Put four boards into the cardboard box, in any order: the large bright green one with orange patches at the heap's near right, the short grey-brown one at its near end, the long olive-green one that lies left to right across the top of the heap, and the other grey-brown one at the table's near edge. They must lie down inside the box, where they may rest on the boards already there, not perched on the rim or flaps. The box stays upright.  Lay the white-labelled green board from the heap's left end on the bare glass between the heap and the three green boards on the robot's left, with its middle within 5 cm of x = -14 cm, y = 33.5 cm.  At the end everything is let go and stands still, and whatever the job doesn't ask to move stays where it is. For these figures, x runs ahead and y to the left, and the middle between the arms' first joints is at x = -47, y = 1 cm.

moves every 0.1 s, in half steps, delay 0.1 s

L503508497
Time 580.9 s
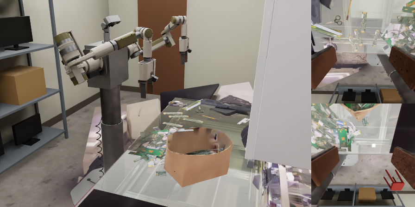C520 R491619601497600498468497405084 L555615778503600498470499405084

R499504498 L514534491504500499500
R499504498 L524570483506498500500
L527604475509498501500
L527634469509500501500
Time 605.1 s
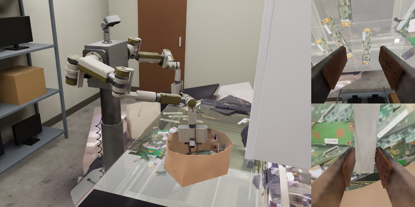C520 R555706596508600498403508522030 L541695769498600501458500409050

R500502500500498500522
R500500500500498500510
hold
hold
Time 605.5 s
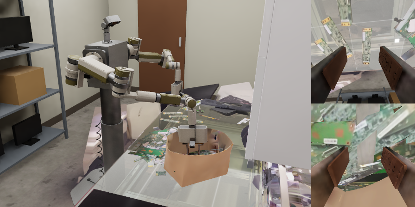C520 R555707596508600498403508521051 L541695769498600501458500409050

hold
R500488500
R498476501
R500482500
R500494500
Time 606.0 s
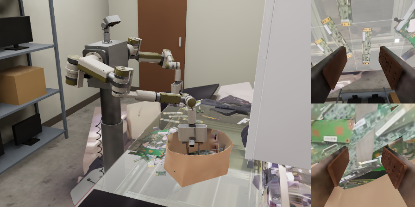C520 R554705597508600498403508521051 L541695769498600501458500409050

hold
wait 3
R500484506500502500500
R497438520504506499500
R489380540508510499500
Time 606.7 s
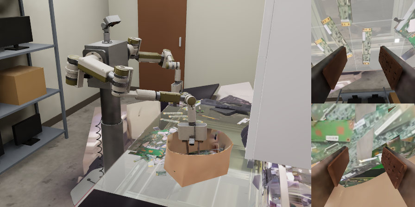C520 R554701598508600498403508523051 L541695769498600501458500409050

R472334551508512499500
R448310557506512500500
R424308553503512503500
R408324544499510504500
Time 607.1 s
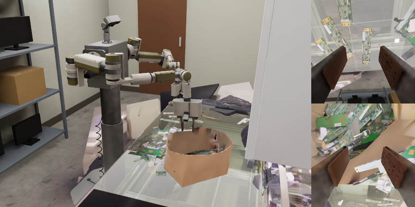C520 R542663611505600503406504533051 L541695769498600501458500409050

R404354535495508504500
R415394522494506502500
R447438511
R479474501
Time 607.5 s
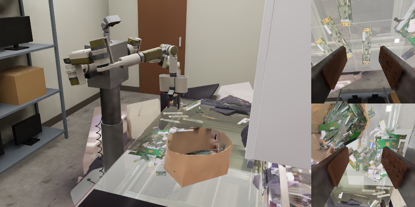C520 R526641616503600500407503537051 L541695769498600501458500409050

R496494499
hold
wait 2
R502516506496502501500
R503558520493504505500
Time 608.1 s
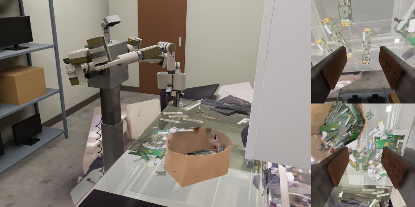C520 R525640616503600499408504539051 L541695769498600501458500409050

R501614544492504507500
R495660570490504508500
R480690599490502508500
R462704631494500506500
